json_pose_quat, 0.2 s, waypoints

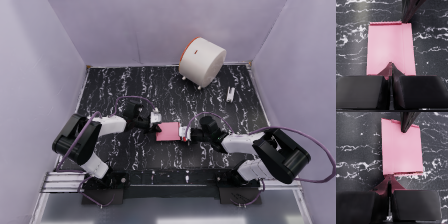R 207 -53 40, 19 85 -49, 94 -1 34, 0. L 243 61 45, 0 -88 -47, -100 -1 1, 0. Camera -127 16 856, 51 0 -86, -1 -100 0
{"right": {"position": [0.207, -0.053, 0.040], "rotation": [0.230, -0.551, -0.665, -0.449], "gripper": 0.000}, "left": {"position": [0.243, 0.061, 0.045], "rotation": [0.365, 0.610, -0.603, 0.363], "gripper": 0.000}}

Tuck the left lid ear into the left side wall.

{"right": {"position": [0.200, -0.057, 0.031], "rotation": [0.228, -0.554, -0.668, -0.441]}, "left": {"position": [0.241, 0.062, 0.043], "rotation": [0.365, 0.616, -0.600, 0.358]}}
